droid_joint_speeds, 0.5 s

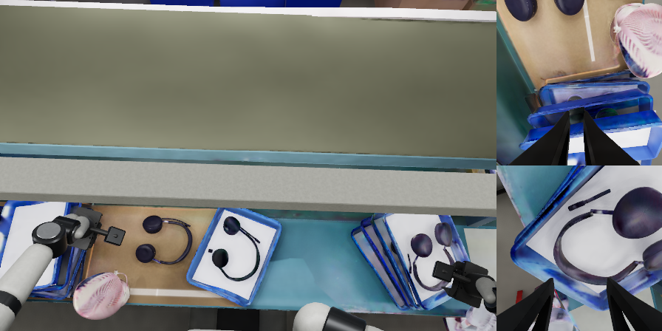R joints -46 106 -76 -75 18 -36 -41, 198 -592 261, 25 14 -96, 92 -36 18, 48. L joints -80 93 -92 -109 -11 -2 -59, 300 411 277, 3 11 -99, -98 21 0, 12. Camera 61 -23 1298, 42 -1 -91, 2 -100 1

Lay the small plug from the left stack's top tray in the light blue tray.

[0.00, 0.00, 0.00, 0.00, 0.00, 0.00, 0.00, 0.45, 0.10, -0.51, -0.20, -0.54, -0.03, 1.09, 0.12, 1.00]
